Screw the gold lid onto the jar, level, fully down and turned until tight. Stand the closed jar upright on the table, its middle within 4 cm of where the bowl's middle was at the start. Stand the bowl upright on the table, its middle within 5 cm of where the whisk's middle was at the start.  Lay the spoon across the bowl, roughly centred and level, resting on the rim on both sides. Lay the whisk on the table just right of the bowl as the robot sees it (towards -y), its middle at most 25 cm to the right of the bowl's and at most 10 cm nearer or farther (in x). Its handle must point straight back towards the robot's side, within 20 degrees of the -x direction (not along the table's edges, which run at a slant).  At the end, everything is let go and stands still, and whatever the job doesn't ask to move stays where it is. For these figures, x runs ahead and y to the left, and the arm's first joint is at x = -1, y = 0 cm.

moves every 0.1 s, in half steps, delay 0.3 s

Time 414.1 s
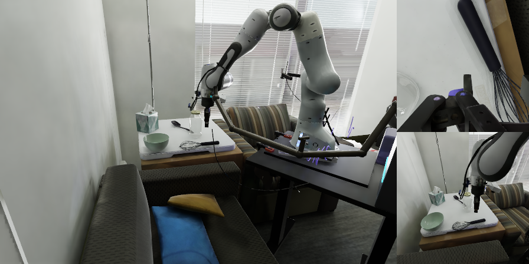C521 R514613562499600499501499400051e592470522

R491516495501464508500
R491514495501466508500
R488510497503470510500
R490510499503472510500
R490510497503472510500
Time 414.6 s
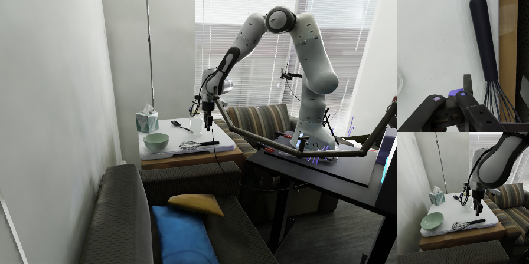C521 R515619561499600497523498403051e590472525

R492506497503478508500
R490502497503484508500
R490498497503488508500
R488496499503490508500
R490496499503490508500
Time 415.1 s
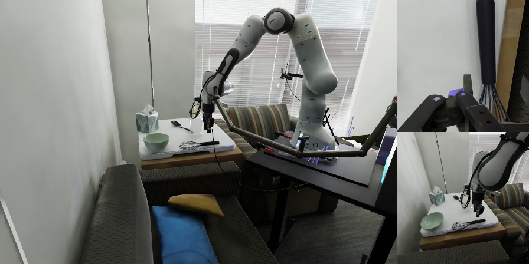C521 R515621561498600497533497405051e589473526

R490496499503490508500
R494496499503492506500
R500498498502496504500
R502498498
R504496498
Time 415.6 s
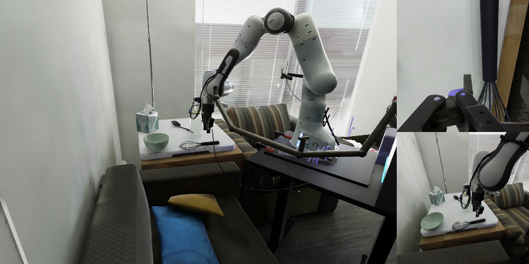C521 R513621561496600497536499407051e589473527

R502496498
R502494498
R502494498
R502494500
R502494500
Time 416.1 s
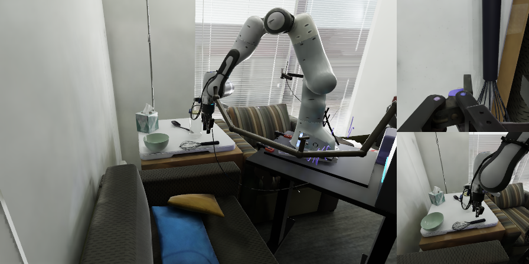C521 R513621561494600498537500407051e589473527

R502494500
R502496500
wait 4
R496518500500498498500
R488536499
R487564494498494496500
R485586494498494496500
R480582500500494498500
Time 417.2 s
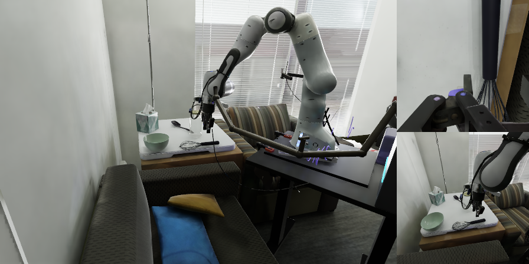C521 R514621561495600498537500407051e589474528

R475580505
R475572507
R473566507
R477558507
R479552506
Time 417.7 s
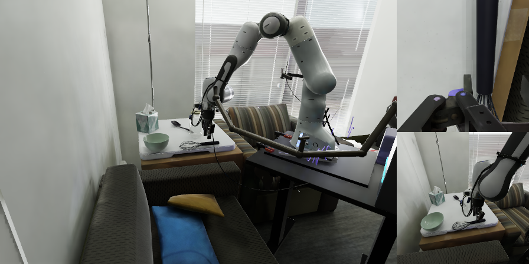C521 R514632559497600497540498408051e583479529

R481546506
R481540506
R481538504
R483538504
R486538502
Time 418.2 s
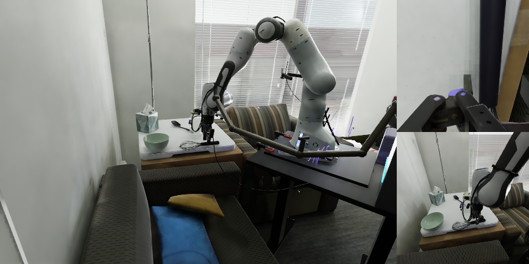C521 R514637559497600497540499408051e580483530

R485536504
R485532504
R483526506
R483524506
R481522506
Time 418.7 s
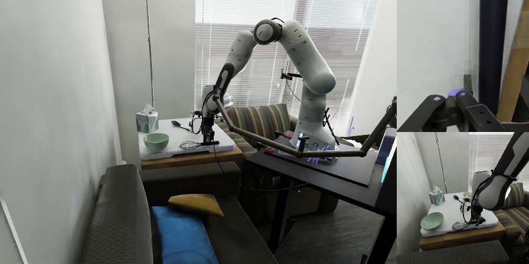C521 R515640558497600497540499408051e579485531

R483520504
R485520504
R490516503498500500460
R494510501498500500460
R496502500498500500460
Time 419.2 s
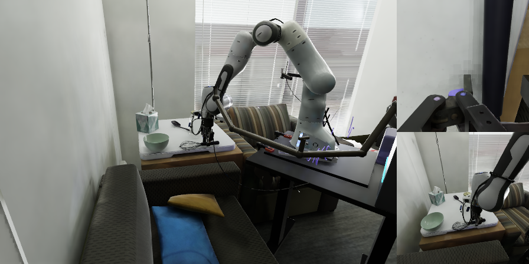C521 R513642559497600497540499409051e578486532

R500496498500500500460
R502494496500500500470
R504494496500500500477
R504494496500500500477
R504494496500500500477
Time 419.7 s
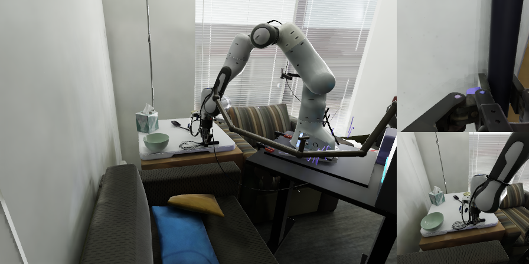C521 R512644559496600497540499409022e577488532

R504494496
R504496496
R504496496
R504496498
R504496498
R504496498
R504496498
R504496498
R502496500
R500496502
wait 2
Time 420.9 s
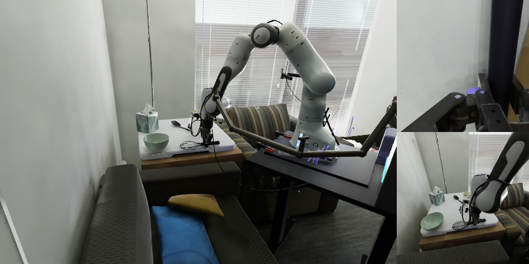C521 R513644559496600497540498409022e577488532

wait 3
R500482502
R500464500
R516436498500508498490
R535416496500514498490
R572406488498530496490
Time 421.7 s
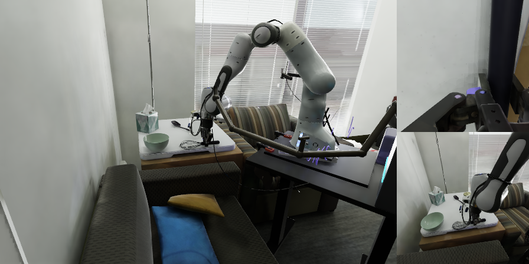C521 R512642559496600497540499409022e579485532

R603402478496542496490
R624400472497550494490
R633400467496554496490
R628398470496556496490
R622398474496558498490
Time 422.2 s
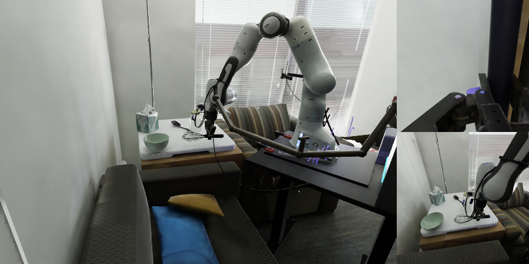C521 R522628559494600498525500403022e589474528

R602398489498558498490
R586398502498556498490
R560398525496556498490
R539398543496556498490
R515400566498556498490
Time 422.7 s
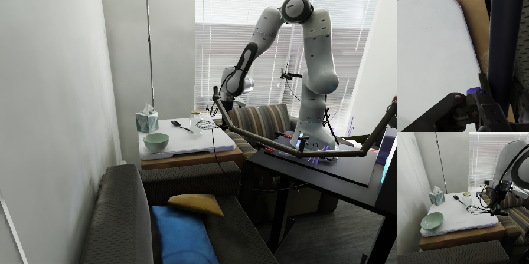C521 R542612558494600500490500400022e609461522

R496402586498556496490
R482406605498556496490
R470408619501556494490
R468434619501552492490
R471458611503548490490
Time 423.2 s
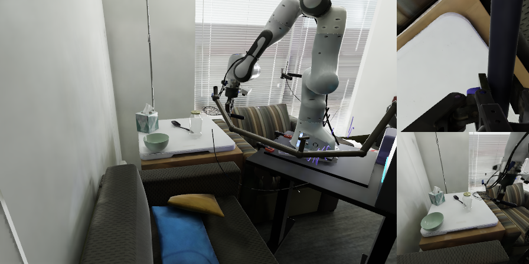C521 R545595568492600500458496410022e625455523

R473506598503540490490
R472546587501532488490
R477582564501524488490
R478602550501516490490
R477608540503510492490
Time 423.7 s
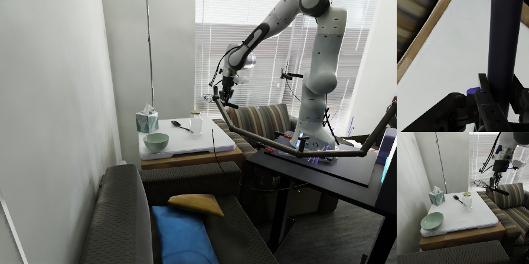C521 R541587584491600501435495424022e624456525

R480610534503506494490
R480608530503502494490
R481608528
R481582528
R481582526
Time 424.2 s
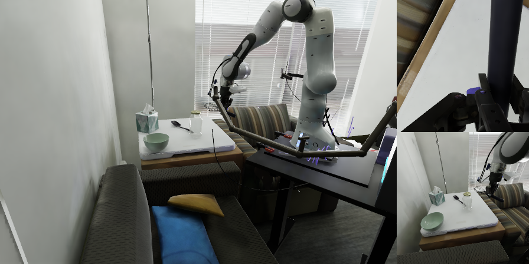C521 R541604587495600501430497429022e609461528

R479588524
R479598522
R481582522
R481584522
R480582520
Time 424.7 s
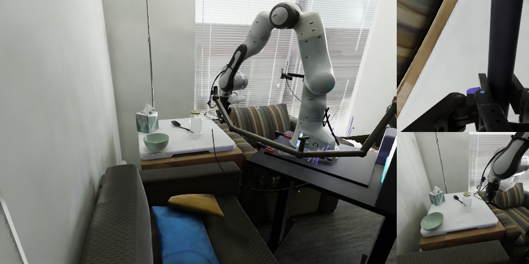C521 R540619588496600501430498429022e598468532

R480580520
R480566518
R482560516
R480552516
R480548514
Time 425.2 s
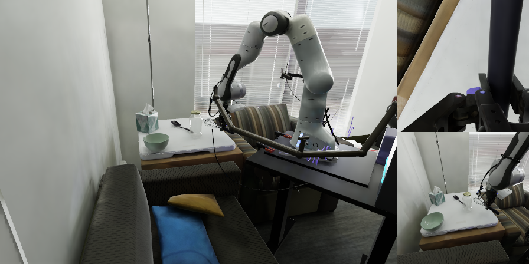C521 R541631588497600502430499429022e590475537

R482546514
R483538512
R485536512
R485534510
R487536509
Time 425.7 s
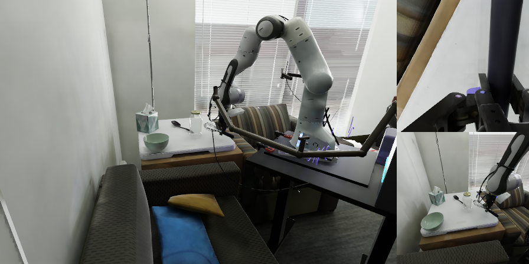C521 R541637589497600502430499429022e587479540

R487536509
R487532509
R487526511
R485522510
R485518510
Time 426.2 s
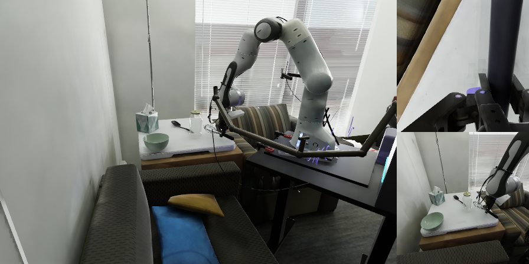C521 R541640588497600502430499429022e586481541

R483518510
R483518510
R487518509
R491514507
R496508504
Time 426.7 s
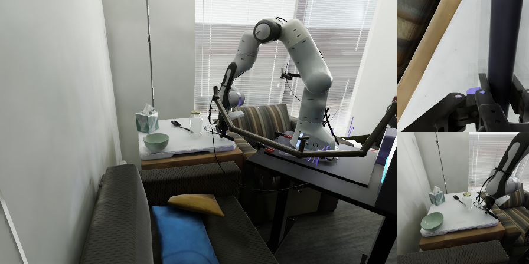C521 R540641589496600502430499429022e585483542

hold
hold
R500496498
R502496498
R502496498
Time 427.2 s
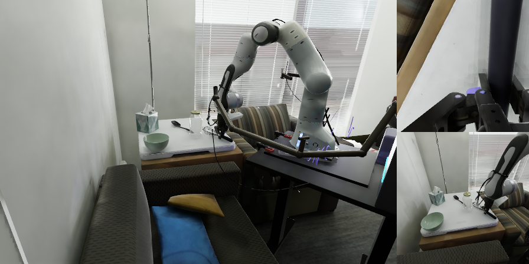C521 R539643590496600502430499429022e584485543

R502496498
R502496498
R502496498
R502496498
R502496498
R502496498
R502496498
R502496498
R502496498
R502496498
R502496498
R504496496
R504498496
R504498496
R502500498
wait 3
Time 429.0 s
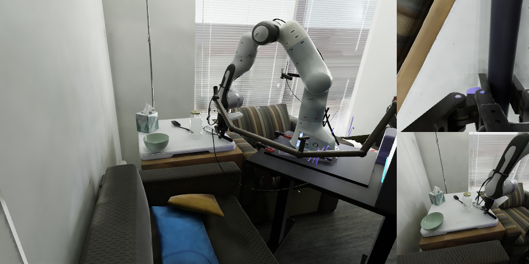C521 R539642590496600502430499429022e584484543

R498500500500500500515
R498500500500500500515
R498500500500500500515
R498498500500500500509
hold
hold
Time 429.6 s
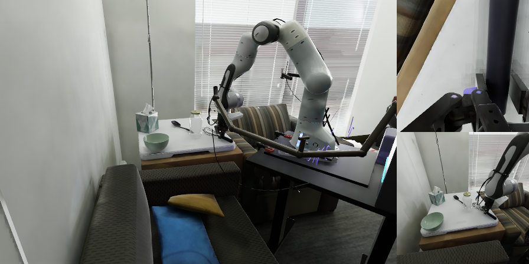C521 R539642590496600502430499429036e584484543

R502480500
R502462498
R504432498
R509408495498502500500
R480404482
R453408469494504499500
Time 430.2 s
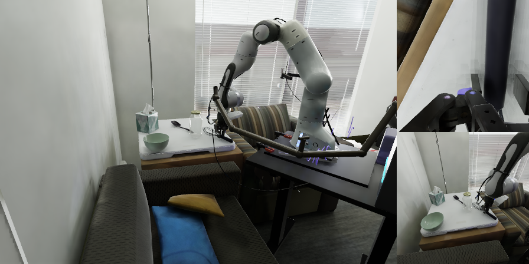C521 R538639590495600503430498429037e586481541

R432434460494506499500
R422458459494506497500
R417478466496506498500
R442492483498506496500
R439496489499506494500
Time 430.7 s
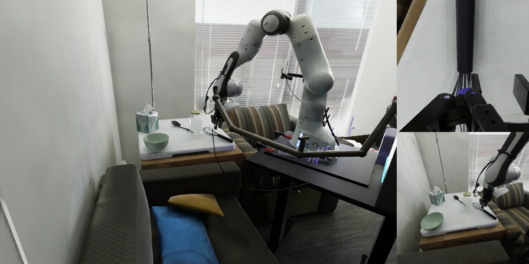C521 R528623584491600499429493430037e591474534

R433500490499506494500
R417498489499506494500
R434506495501506494500
R430508492501506494500
R426510492501506494500
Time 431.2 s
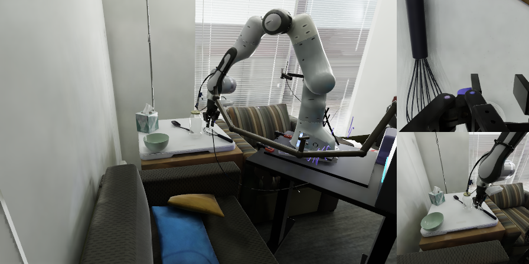C521 R517619579490599497428491431037e590474531

R415506488499506494500
R432508494501506494500
R428508492501506494500
R425510489501506494500
R413506486501506494500
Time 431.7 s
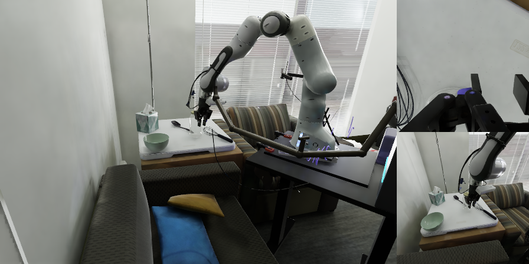C521 R503616574489599495427488433037e586476529

R430510492501504494500
R427510490501504494500
R423512489501506494500
R411508484501506494500
R431512490501506494500
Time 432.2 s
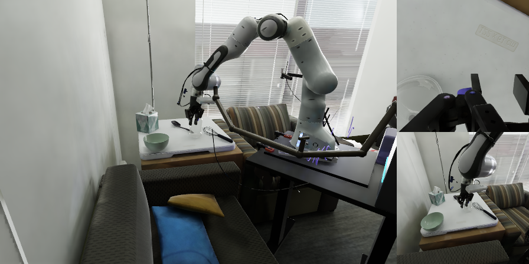C521 R491613569487599494426487434037e582480528

R427512488501506494500
R423514487501506494500
R413510484501506494500
R429514490501504494500
R434516493503504492500
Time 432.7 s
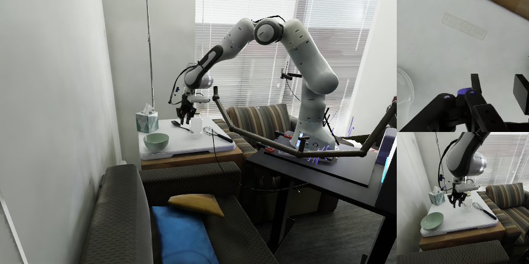C521 R478610565486599492425484436037e578484527

R442518495503506492500
R446518496503506492500
R452518497503506494500
R458520499503504494500
R470522503503504492500
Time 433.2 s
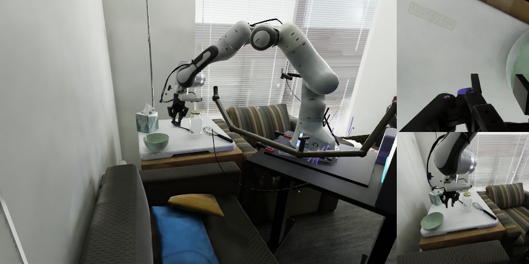C521 R467608561486599491424483438037e574490526

R475522503503504492500
R477522503503504492500
R477522503505504493500
R477520503505504493500
R478520501505504493500
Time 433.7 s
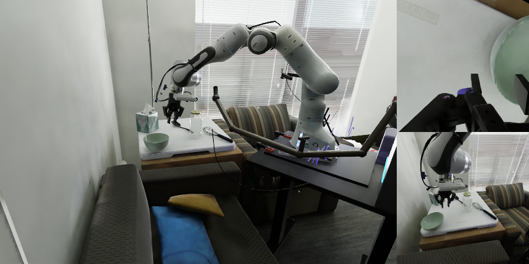C521 R461607559485598490423482438037e572494526

R484522502503504492500
R489524505505504493500
R493524507505504493500
R497524508505504493500
R497524508505502493500
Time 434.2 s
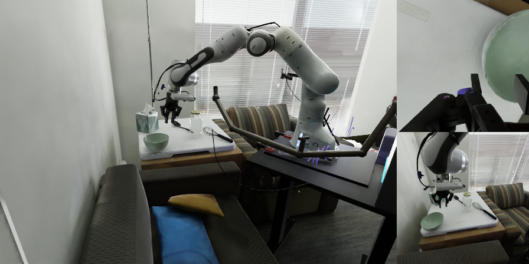C521 R458607558485598490423482439037e570496526

R497524508505502493500
R497520508503502494500
R497514506
R498508504
hold
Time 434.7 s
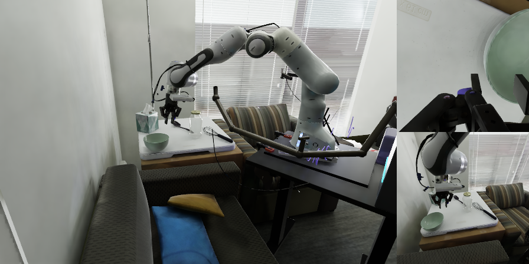C521 R458609559487599491422485439037e569497526

R500496504
R502494502
R504496502
R504498500
R504498498
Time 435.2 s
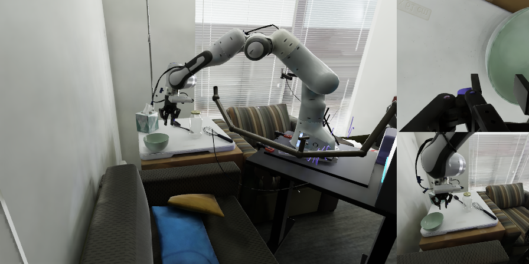C521 R457610559488599492422485439037e568499526

R504498498
R504498498
R504498498
R504498498
R504498498
R504498498
R504498498
R504498498
R504498498
R504498498
R504498498
R502498498
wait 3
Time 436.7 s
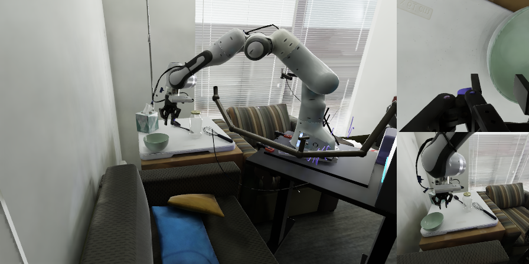C521 R458610559488599492422486439037e569499527

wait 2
R490518497
R482534496
R479558494
R475578493
R470572499
R463570504504502504500
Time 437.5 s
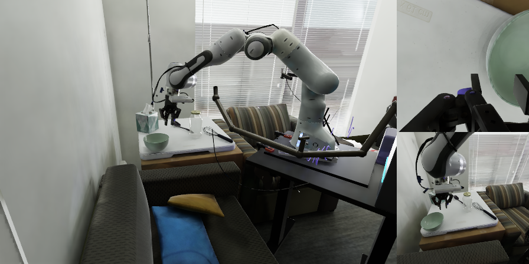C521 R458613557490599491422486439037e568500526

R461562506503504506500
R459556507503504506500
R463550506503504506500
R465544506503504506500
R467540506503504506500
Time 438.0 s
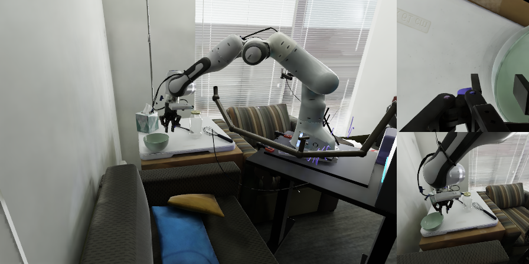C521 R458622556491599491423487438037e566505527

R467532508501504506500
R469532507501504506500
R471532507501504506500
R473534507501504506500
R473532507503504506500
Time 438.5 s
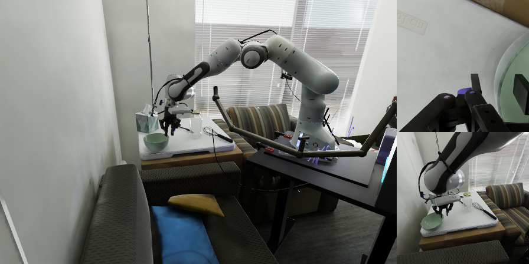C521 R458626556491599491423487438037e565509527

R471526507503504508500
R471522507503504508500
R473518507501504506500
R475516507501504506500
R475516507501504506500
